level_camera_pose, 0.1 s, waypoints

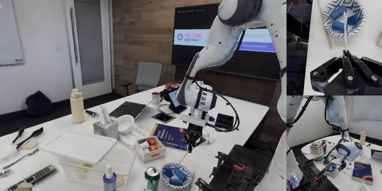R 261 551 700, -21 91 -36, -74 9 66, 4. Camera 646, 1 34 94, 100 -3 0
R565638425479591464426509566004

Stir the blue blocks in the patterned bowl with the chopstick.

R562651424465574442419508559000
